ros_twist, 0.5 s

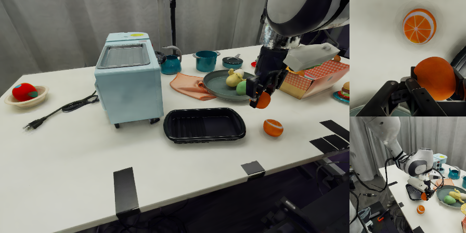R 447 -25 89, 0 0 -100, -6 100 0, 49. Camera 147 387 388, 73 -30 -62, -41 -91 -3

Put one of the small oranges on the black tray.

twist: {linear: {x: 0.034, y: 0.133, z: -0.023}, angular: {x: 0.01, y: -0.01, z: 0.02}}
gripper: {position: 0.008}
